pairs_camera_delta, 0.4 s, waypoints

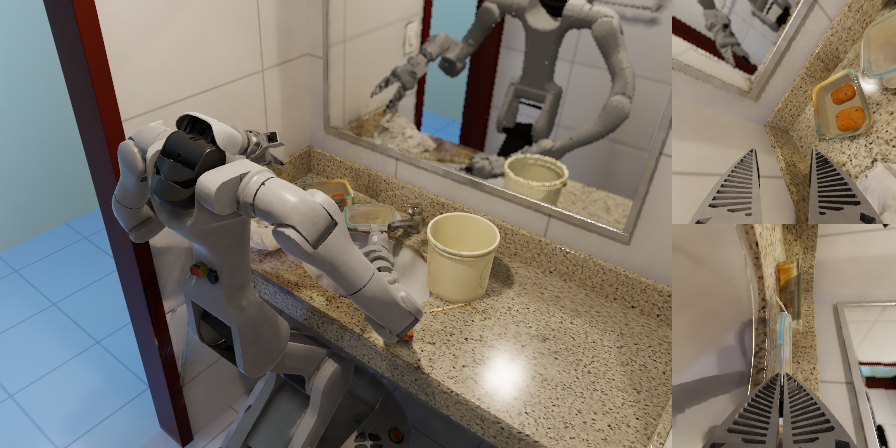R 118 14 1841, 0 -44 90, -1 -90 -44, 1. L -181 -230 1872, 36 0 93, 20 98 -8, 72. Camera 1087, 0 -83 -56

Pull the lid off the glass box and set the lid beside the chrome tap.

R: position x=-3 y=+18 z=+14 rotation rx=+0.1 ry=-0.4 rz=-0.4 grip=-1 | L: position x=+0 y=+0 z=+0 rotation rx=+0.1 ry=+0.0 rz=+0.0 grip=-1
